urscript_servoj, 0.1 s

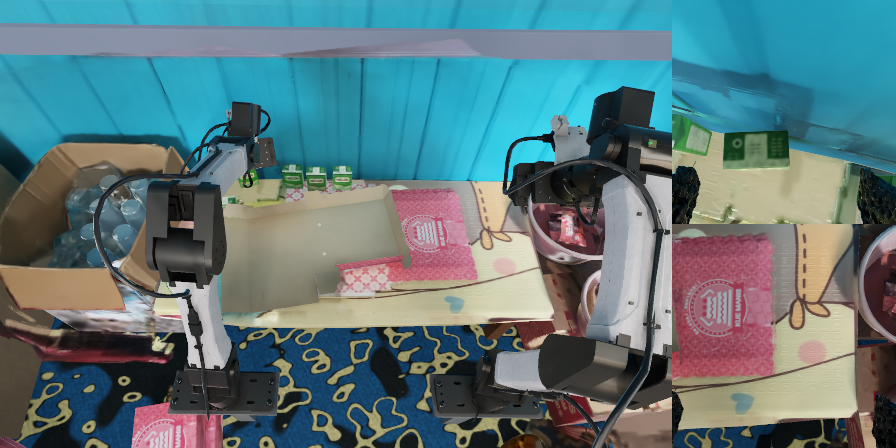R joints -14 77 99 -84 -5 -11, 277 -310 318, 47 -1 -88, -3 -100 0, 94. L joints -4 113 86 -22 -12 -12, 527 261 133, 65 17 -74, 23 -97 -2, 80. Camera -147 49 854, 55 -1 -83, 1 -100 1
servoj([-0.2436, 1.3522, 1.7335, -1.4640, -0.0947, -0.1993]) # right
rq_move(0) # right
servoj([-0.0664, 1.9720, 1.4978, -0.3791, -0.2171, -0.2143]) # left
rq_move(39) # left

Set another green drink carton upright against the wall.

servoj([-0.0359, 2.0168, 1.4921, -0.3047, -0.2334, -0.2388]) # left
rq_move(38) # left
